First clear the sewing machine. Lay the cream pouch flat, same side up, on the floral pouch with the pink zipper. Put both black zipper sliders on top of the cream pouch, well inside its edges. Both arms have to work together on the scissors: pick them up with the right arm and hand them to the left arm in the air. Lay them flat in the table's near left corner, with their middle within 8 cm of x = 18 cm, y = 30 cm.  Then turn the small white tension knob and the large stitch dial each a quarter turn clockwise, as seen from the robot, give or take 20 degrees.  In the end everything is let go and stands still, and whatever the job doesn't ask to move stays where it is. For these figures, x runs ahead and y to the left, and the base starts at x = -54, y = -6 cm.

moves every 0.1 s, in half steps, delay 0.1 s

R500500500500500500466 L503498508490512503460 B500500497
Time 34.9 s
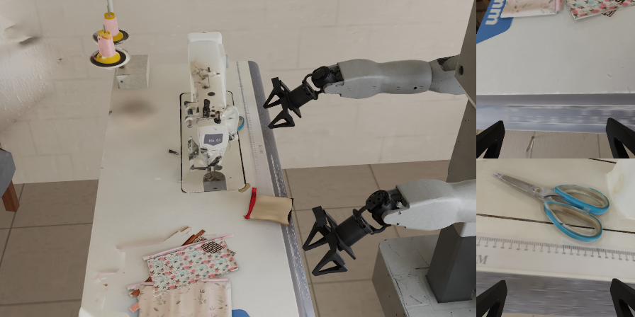C539 R522768637421561497486487598089e673738647 L541770489424562480487516598089e691738517 E500551

R504506498500500500466 L508492517479522506460
R504506496500500498480 L515496514473528505461
R504504496 L519498508471526505481
R504504498 L515494508471526505500
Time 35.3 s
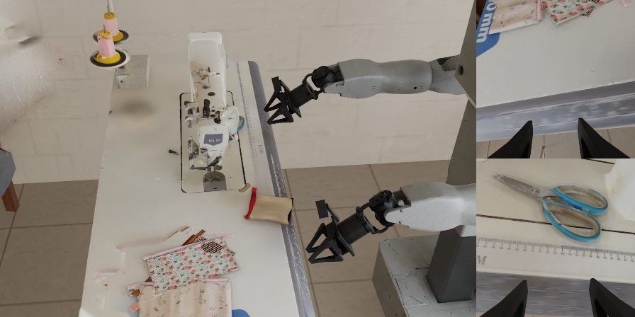C539 R522768637420561497487487598054e674738647 L542770493420557483501529596037e694737509 E500551

R502504498 L512492515473528505500
R507504495496488502500 L512492515473528507500
R511506491494476501500 L513492512473526507500
R515508496494472501500 L515494514473526505500
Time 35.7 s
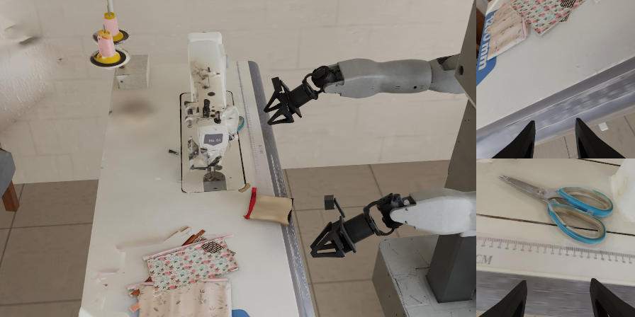C539 R522767635420560492481489598054e674738649 L544769496415551489516547587035e699734497 E500551

R513510506496472502500 L514494518473528505500
R512508497496472502500 L512492517473528505500
R515510496496472502500 L512492515473528505500
R515508496494472501500 L512492517473528505500
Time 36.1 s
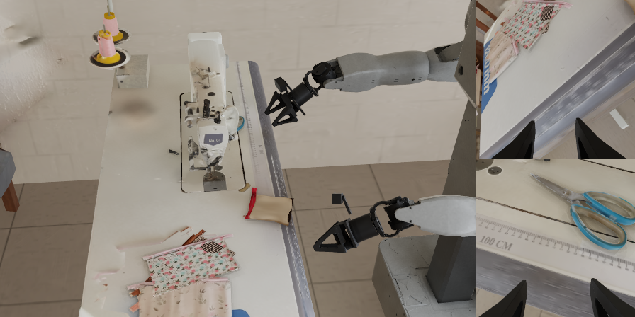C539 R524768633423557473462492592054e674736662 L547768500412547496530563572035e702730486 E500551

R516512498494472501500 L512492517473528505500
R514512498496472502500 L512492517475528505500
R514510498496472502500 L510490517475528507500
R513508495494472501500 L510490517473528507500
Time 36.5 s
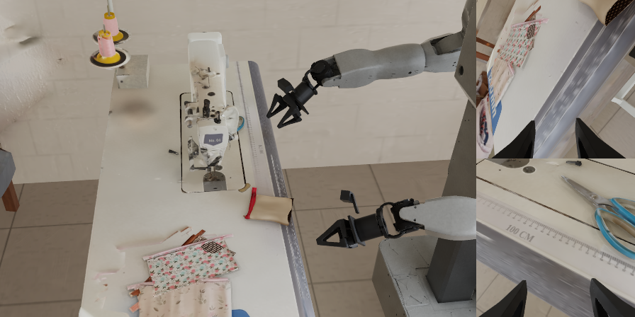C539 R528770631430555455444496582054e673733671 L549769504410544505540575553035e702724476 E500551

R510506497494472501500 L508488519473528507500
R508504497494472501500 L506486519473528507500
R506500497494472503500 L506486517473528507500
R506500497494474503500 L506488519475528505500
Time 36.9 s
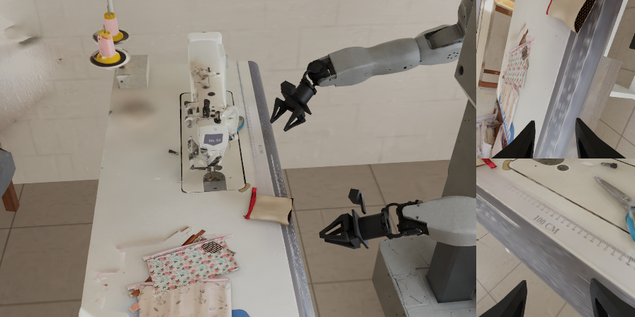C539 R531771629441551438427499569054e670730678 L552768508411542515545585529035e701719467 E500551

R506504497494474501500 L508488519475528505500
R502502498498484500500 L503488510483516504500
R500500500498486502500 L501488508485514504500
R505498494496482502500 L504492515485518504500
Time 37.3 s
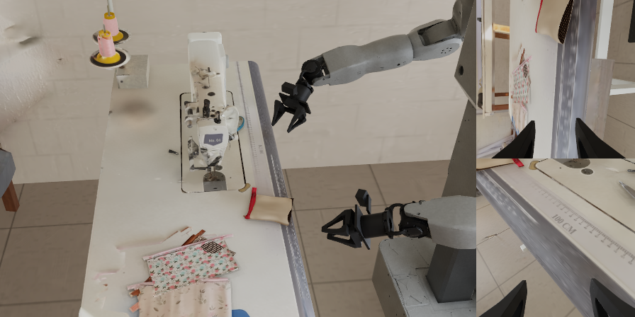C539 R533772628451548428418500557054e666727682 L553767510412542522545589509035e699715461 E500551

R504502496496482502500 L506492519485520504500
R502500498496484502500 L505490511483518504500
R504500496496482502500 L504488515481518504500
R505500494496480502500 L504490517483518504500
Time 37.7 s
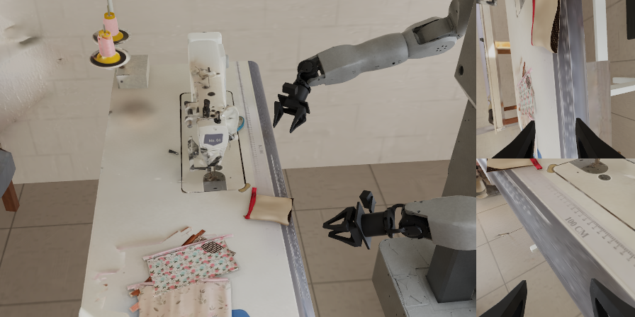C539 R534773627460546421411501546054e662726684 L555767513414543528543590493035e698712457 E500551

R500498500498490502500 L501492510490512503500
R494496503 L500492504
L500492504
L501494506
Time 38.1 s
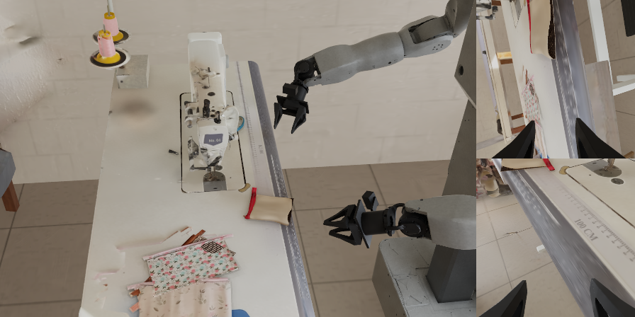C539 R535773626465544417408501539054e659726684 L555766514415544530542590485035e696710455 E500551

L499496506
L499496506
L500496504
L500498504
hold
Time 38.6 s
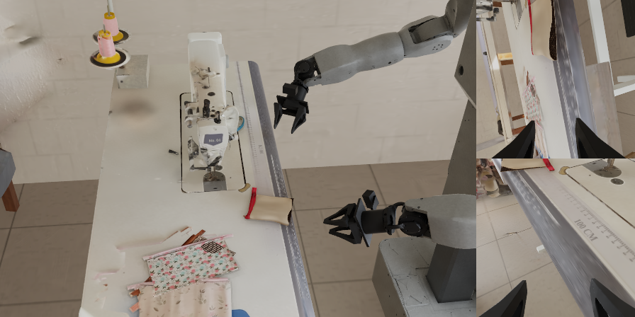C539 R535773626465544417408501539054e659726684 L555766514416544531541590485035e696710455 E500551

hold
B503496500
B507493500
B510489500
B513487500
B514486500
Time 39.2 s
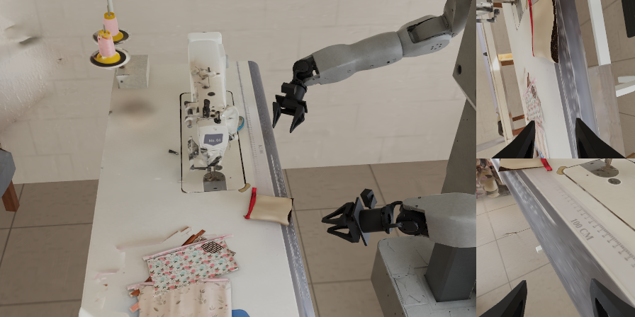C539 R533773628465544417408501540054e658726685 L554766515416544531541590485035e695710456 E500551

B514486500
B514486500
B514486500
B514486500
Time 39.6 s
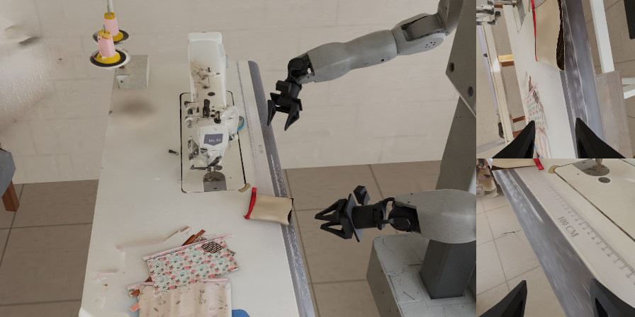C539 R529773631465544417408501540054e654726689 L550766519416544531541590485035e691710459 E500551

B514486500
B513486500
B513485500
B513485500
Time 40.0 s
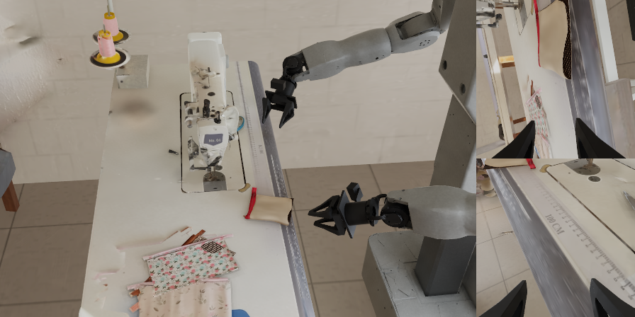C539 R526773634465544417408501540054e650726692 L546766522416544531541590485035e687710462 E500551

B514485500
B514486500
B514486500
B514486500
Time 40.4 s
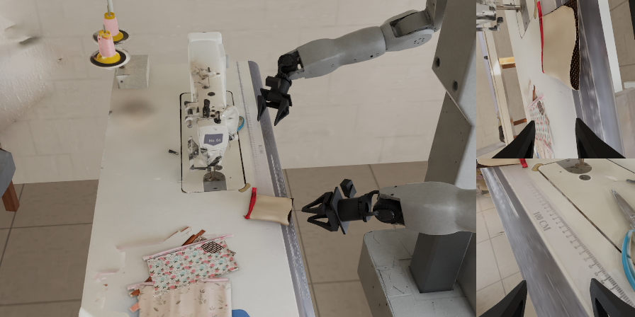C539 R522773637465544417408501540054e646726695 L542766525416544531541590485035e683710466 E500551

B514486500
B514486500
B514486500
B514486500
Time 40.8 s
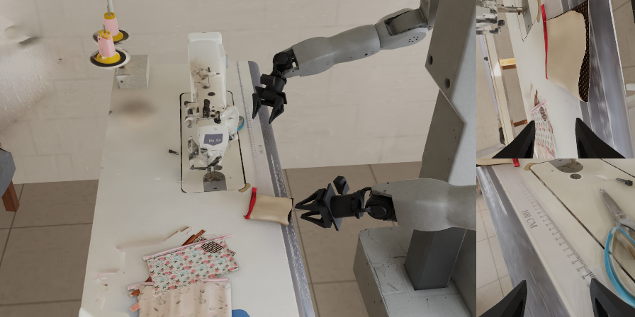C539 R518773640465544417408501540054e642726698 L538766528416544531541590485035e679710469 E500551

B514486500
B514485500
B514485500
B514485500
